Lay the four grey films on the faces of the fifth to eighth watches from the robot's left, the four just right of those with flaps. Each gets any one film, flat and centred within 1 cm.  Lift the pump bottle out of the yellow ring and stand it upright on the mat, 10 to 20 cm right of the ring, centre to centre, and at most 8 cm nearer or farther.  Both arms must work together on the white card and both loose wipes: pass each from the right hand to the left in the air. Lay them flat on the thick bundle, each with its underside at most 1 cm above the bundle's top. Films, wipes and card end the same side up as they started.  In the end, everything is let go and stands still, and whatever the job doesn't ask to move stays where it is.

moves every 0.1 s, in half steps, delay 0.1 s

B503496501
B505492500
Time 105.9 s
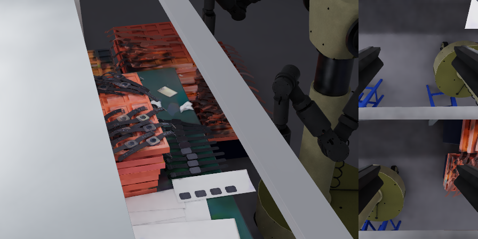C535 R532797794499600502481498598079e568759827 L580799585505600498476504597079e622763579 E500552

B508487500
B510485500
B511484500
B511484500
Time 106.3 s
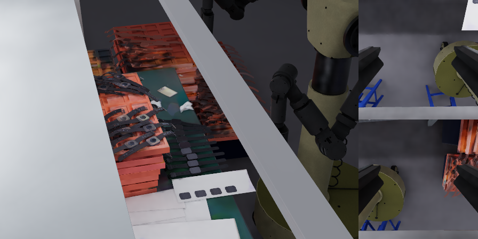C535 R529797796499600502481498598079e566759829 L578799587505600498476504597079e620763581 E500552

B511484500
B511484500
B511484500
B511484500
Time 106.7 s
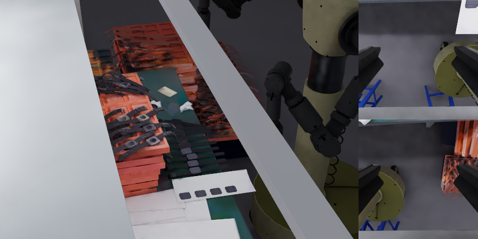C535 R526797799499600502481498598079e562759832 L575799591505600498476504597079e617763584 E500552

B511484500
B511484500
B511483500
B511483500
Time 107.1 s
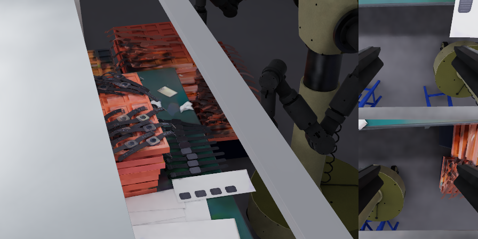C535 R522797803499600502481498598079e558759836 L571799594505600498476504597079e613763588 E500552

B511484500
B511484500
B511484500
B511484500
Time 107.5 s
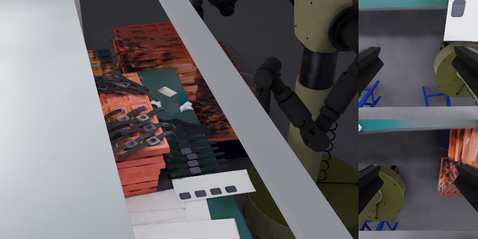C535 R519797806499600502481498598079e555759839 L568799597505600498476504597079e610763591 E500552

B511484500
B511484500
B511484500
B511484500
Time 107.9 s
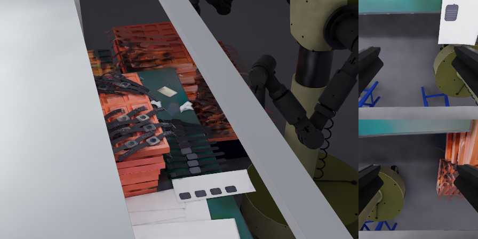C535 R515797810499600502481498598079e551759843 L564799601505600498476504597079e606763595 E500552

B511484500
B510484500
B510484500
B510484500
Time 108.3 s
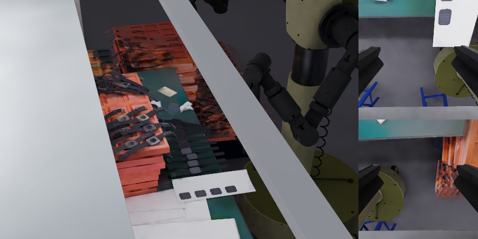C535 R512797813499600502481498598079e548759846 L561799604505600498476504597079e603763598 E500552

B511484500
B511483500
B511483500
B511483500
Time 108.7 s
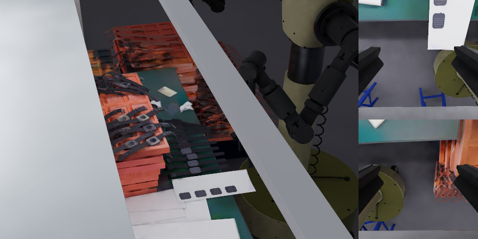C535 R508797817499600502481498598079e545759850 L557799608505600498476504597079e599763602 E500552

B511484500
B511484500
B511484500
B511484500
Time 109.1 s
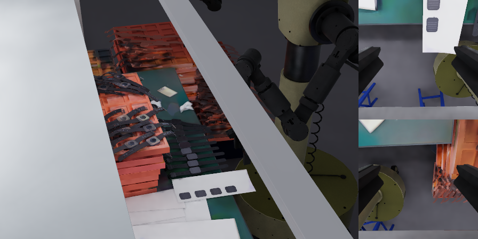C535 R505797820499600502481498598079e541759853 L554799611505600498476504597079e596763605 E500552

B511484500
B511484500
B511484500
B511484500
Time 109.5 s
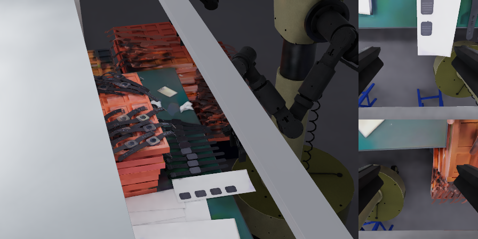C535 R501797824499600502481498598079e537759857 L550799615505600498476504597079e592763609 E500552

B511484500
B511484500
B511484500
B511484500
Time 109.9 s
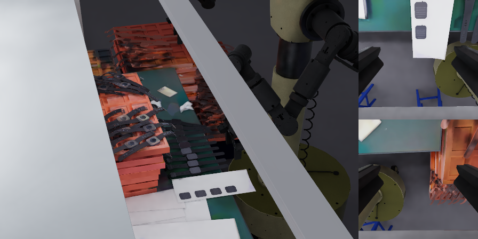C535 R497797827499600502481498598079e533759860 L546799619505600498476504597079e588763613 E500552

B511484500
B511484500
B511484500
B511484500
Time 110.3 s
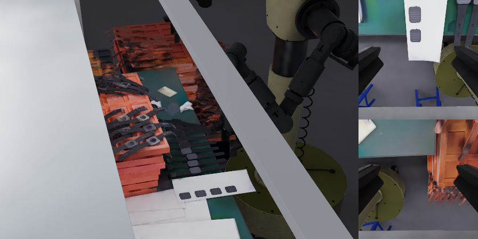C535 R494797830499600502481498598079e530759863 L543799622505600498476504597079e585763616 E500552

B511484500
B511484500
B511484500
B511484501
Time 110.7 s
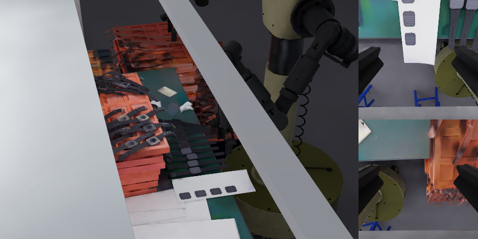C535 R490797834499600502481498598079e527759867 L539799626505600498476504597079e581763619 E500552

B508488500
B505492500
B503496500
hold
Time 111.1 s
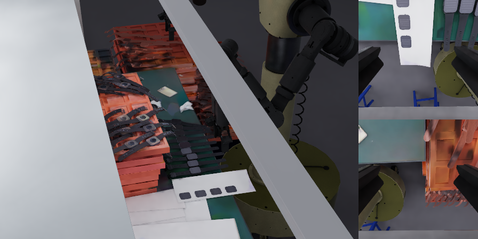C535 R488797837499600502481498598079e524759869 L537799628505600498476504597079e579763621 E500552

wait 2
L491512496500500500467
L481524494500500502467
L460550485501500504475
L442572475501500504494e521498472
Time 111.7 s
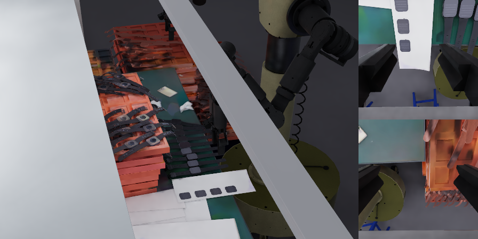C535 R488797837499600502481498598079e524759870 L533802627504600498476503597046e580763621 E500552

L430580464501500506506e512492472
L422584454501500506500
L420574447501498506500
L419566439501498506500
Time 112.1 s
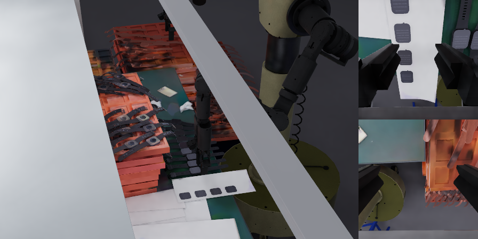C535 R488797837499600502481498598079e524759869 L518820619500600499476501597044e582761616 E500552

L436556449501500506500
L450550460
L472544479
L493540494
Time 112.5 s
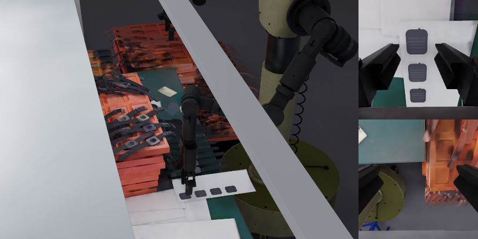C535 R488797837499600502481498598079e524759869 L506832608497600499476500597044e577757616 E500552

L500530500
L502522500
L500510500
hold
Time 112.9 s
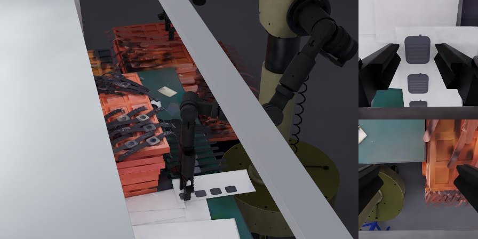C535 R488797837499600502481498598079e524759869 L505837608497600499476500597044e577758617 E500552

hold
hold
L498508502
L496514501
L498508500
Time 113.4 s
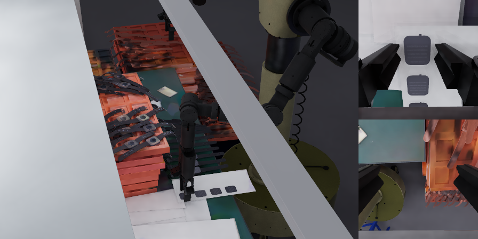C535 R488797837499600502481498598079e524759869 L505839608497600499476500597044e577758617 E500552

hold
hold
hold
L500498500500500502495
L500498500500500502495
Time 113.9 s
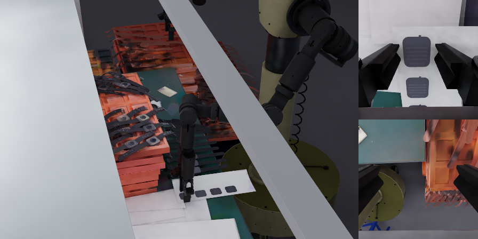C535 R488797837499600502481498598079e524759869 L505839609496600499476500597044e577758617 E500552

L500500500500500500495
L500500500500500500494
L500498500500500500494
L500500500500500500494
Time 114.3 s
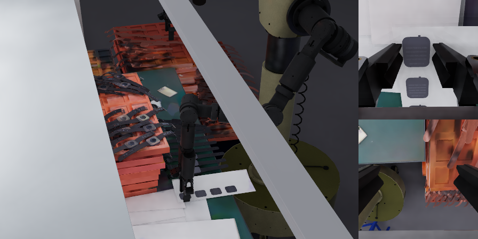C535 R488797837499600502481498598079e524759869 L505840609497600499476500597034e577758617 E500552

L500500500500500500494
L500500500500500500495
L500500500500500500494
L500500500500500500507
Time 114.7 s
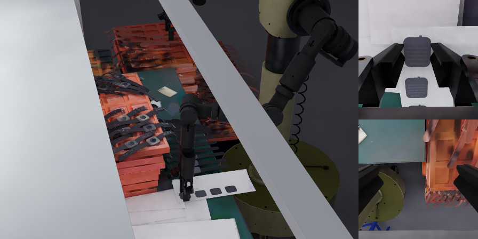C535 R488797837499600502481498598079e524759869 L505840609497600499476500597033e577758617 E500552

L500490500
L500478500
L516466512
L530458523
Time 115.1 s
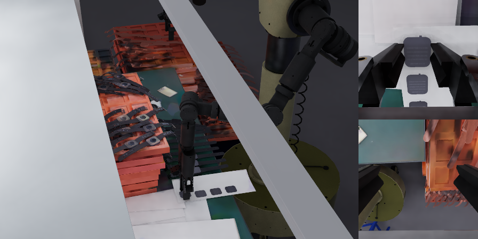C535 R488797837499600502481498598079e524759869 L505836609496600499477500597033e578759617 E500552

L558476552
L583494576500502498500
L562504598
L531504616
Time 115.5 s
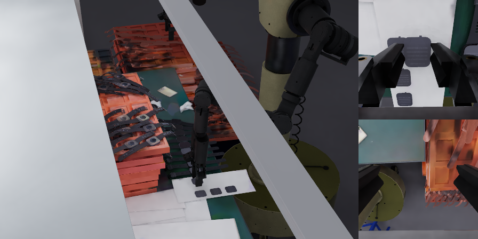C535 R488797836499600502480498598079e524759869 L520832624498600499476500597033e585767620 E500552

L505502622500502498500
L488502622
L479500625500504498500
L478500624
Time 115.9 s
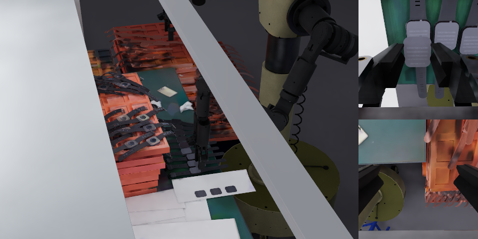C535 R487797836499600502480498598079e524759869 L518832650498600499477500597033e582772634 E500552

L468496620
L461494616
L458494601502502499500
L456494593
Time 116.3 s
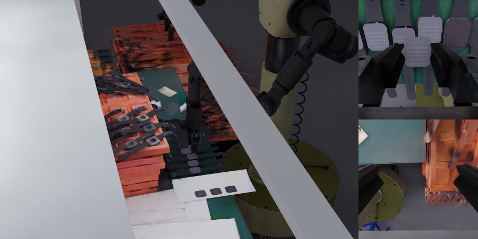C535 R487797836499600502480498598079e524759869 L511832674500600500479500598033e573769648 E500552

L472512557
L485526531
L493526513e492490490
L499520506e492492480
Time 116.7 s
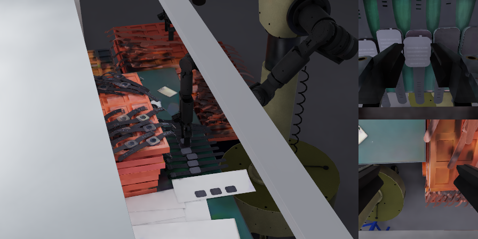C535 R488797836499600502480498598079e524759869 L506834683499600500479500598033e568766655 E500552

L501510496
hold
hold
hold
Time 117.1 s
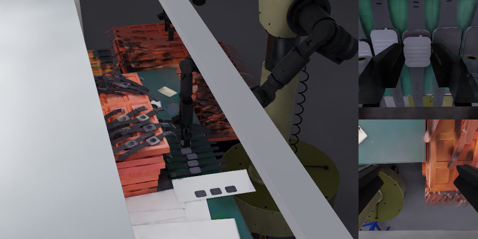C535 R488797836499600502480498598079e524759869 L506836683499600500479500598033e568765653 E500552

hold
L498504500
L494508499
L496508499
L496506499
L497504497e492490490
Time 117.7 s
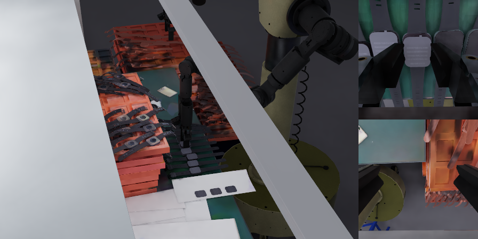C535 R488797836499600502480498598079e524759869 L506838683499600500478500598033e568765652 E500552

Le494492488
hold
hold
hold
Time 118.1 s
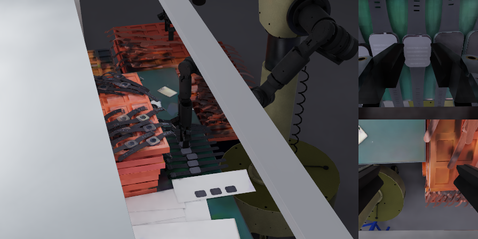C535 R488797836499600502480498598079e524759869 L505838683499600500479500598033e567764651 E500552

L500500500498500500514
L502500500500500500512
L502500502500500500509
hold
hold
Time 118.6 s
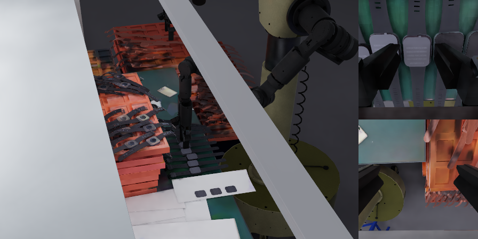C535 R488797836499600502480498598079e524759869 L505838683499600500479500598043e567764651 E500552

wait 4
L500486500
L498470500
L519470463
L539478429
L547492402
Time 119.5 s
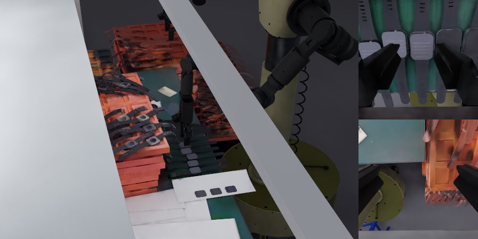C535 R488797837499600502481498598079e524759870 L507832679499600500479500598043e568764647 E500552

L550500386500498502500
L538502375
L528502375
L520502373498498500500
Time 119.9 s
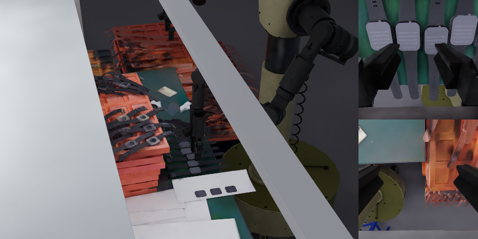C535 R488797837499600502481498598079e524759870 L517832650498600499478500598043e580768628 E500552

L512500376
L507500377500498502500
L503500378
L502500398
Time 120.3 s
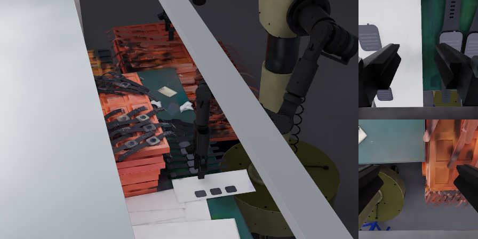C535 R488797837499600502481498598079e524759870 L519832627497600499478500598043e586765615 E500552

L501500414500496502500
L500512447
L501524478
L501524494
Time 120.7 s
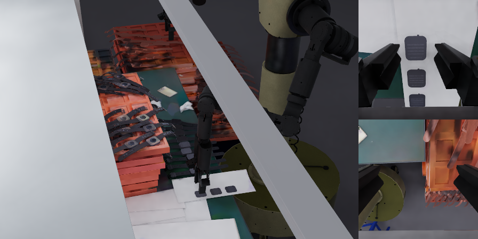C535 R488797837499600502481498598079e524759870 L519834612496600499476500597043e590762609 E500552

L500520498
L500512498
hold
hold
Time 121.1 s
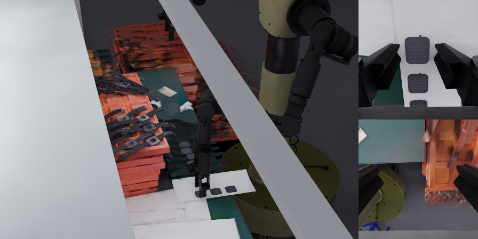C535 R488797837499600502481498598079e524759870 L519837611496600499476500597043e591763609 E500552

hold
L500506500
L502512500
L502514500
L502514500
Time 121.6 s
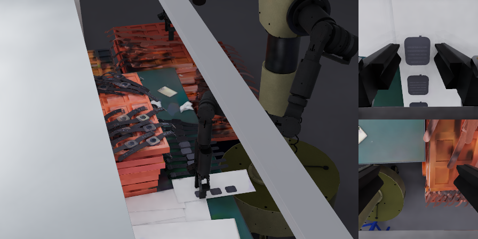C535 R488797837499600502481498598079e524759870 L519839611496600499476500597043e591763609 E500552

L502508500
hold
hold
hold
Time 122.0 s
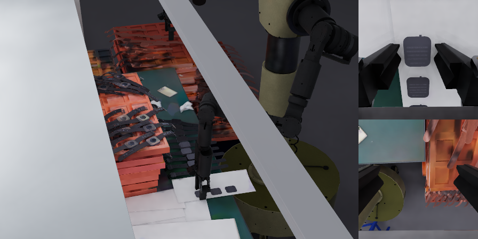C535 R488797837499600502481498598079e524759870 L519840612496600499476500597043e592764609 E500552

L500500500500500500495
L500500500500500500495
L500500500500500500495
L500500500500500500494
L500500500500500500494
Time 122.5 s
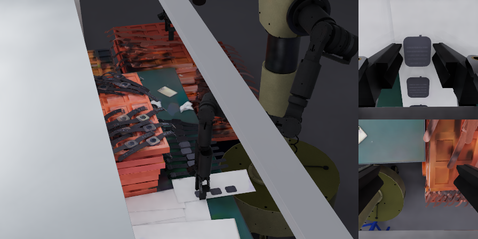C535 R488797837499600502481498598079e524759870 L519840612496600499476500597037e592764609 E500552

L500500500500500500494
L500500500500500500494
L500500500500500500495
L500500500500500500495
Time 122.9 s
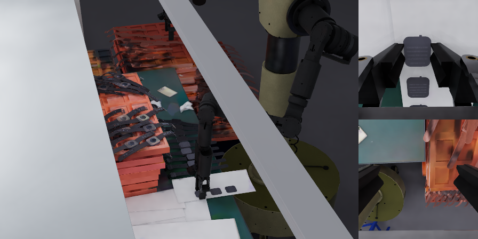C535 R488797837499600502481498598079e524759870 L519840612496600499476500597032e592764609 E500552

L500500500500500500507
hold
hold
hold
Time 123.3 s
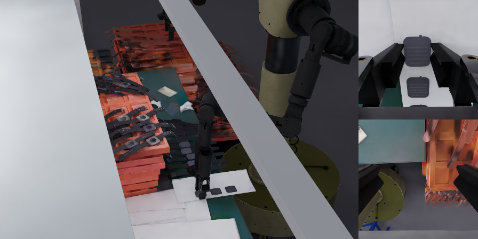C535 R488797837499600502481498598079e524759870 L519840612496600499476500597032e592764609 E500552

L500490500
L500480500
L498462516
L499450531
L498470571
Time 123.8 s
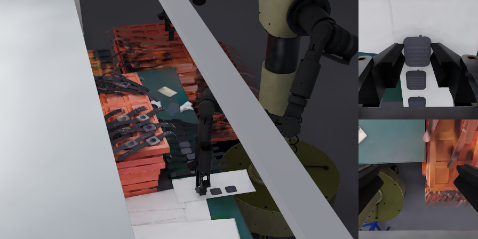C535 R488797837499600502481498598079e524759869 L520834613497600499476500597032e590763610 E500552

L497492612500500498500
L496500626
L492500623
L489500623
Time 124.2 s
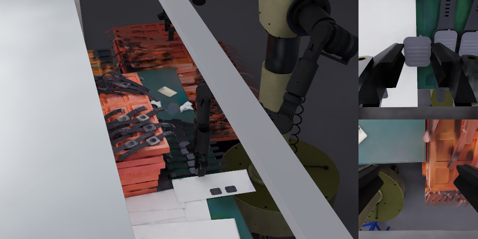C535 R488797836499600502480498598079e524759869 L518832640497600499475500597032e584767621 E500552

L484500624500502498500
L476498624
L470496620
L461496618500502498500
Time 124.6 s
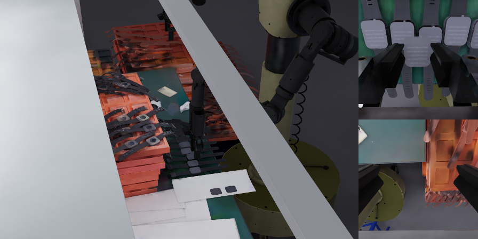C535 R488797836499600502480498598079e524759869 L515832663498600499476500597032e576768636 E500552

L452494618
L452492604
L458492593
L472506561
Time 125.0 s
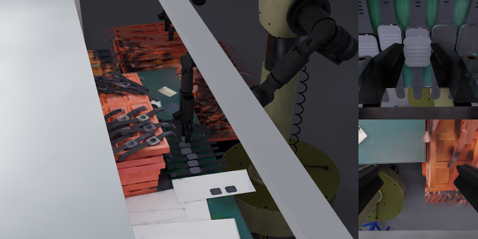C535 R488797836499600502480498598079e524759869 L505831688500600499476501597032e565762653 E500552

L484520535
L492522517e488486497
L497520503e491488486
L500510500
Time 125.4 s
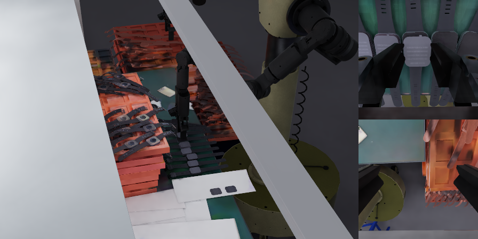C535 R488797837499600502481498598079e524759870 L503835693499600500477500597032e562759658 E500552

hold
hold
hold
L500504500
L500510498
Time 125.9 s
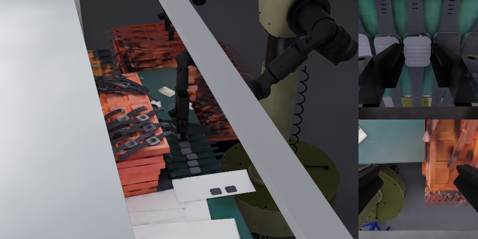C535 R488797837499600502481498598079e524759870 L502836693499600499477500597033e562759657 E500552

L500512498
L502512498
L500506498
Le495494493
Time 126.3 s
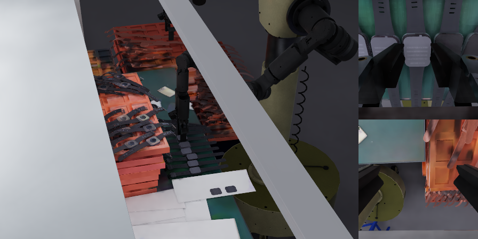C535 R488797837499600502481498598079e524759870 L503837693499600500476500597033e562759657 E500552

hold
hold
hold
hold
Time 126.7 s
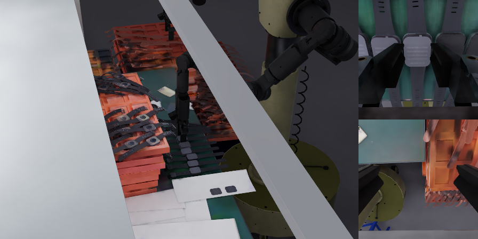C535 R488797837499600502481498598079e524759870 L503838693499600499477500597033e562759656 E500552

L500500500500500498514
L500500500500500498512
L500500500500500500509
hold
hold
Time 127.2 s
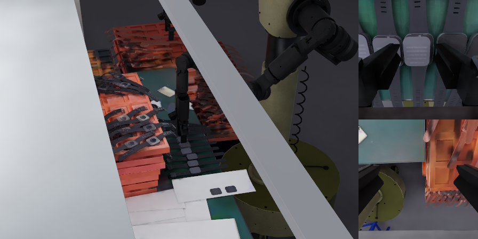C535 R488797837499600502481498598079e524759870 L503838692500600499477501597043e562758656 E500552

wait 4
L500486500
L500472500
L516472465
L532478431
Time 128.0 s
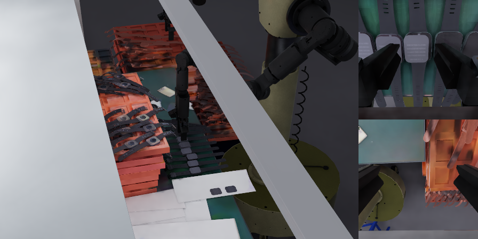C535 R488797837499600502481498598079e524759870 L503833691499600500478500598043e563759651 E500552

L542492403500500502500
L549500390
L551502382
L548502386
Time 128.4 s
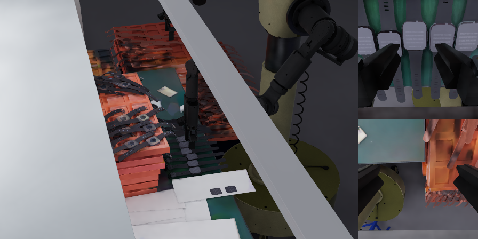C535 R488797837499600502481498598079e524759870 L512832671498600499477500597043e571764636 E500552

L546502385500498502500
L545502383
L545502383
L542502384
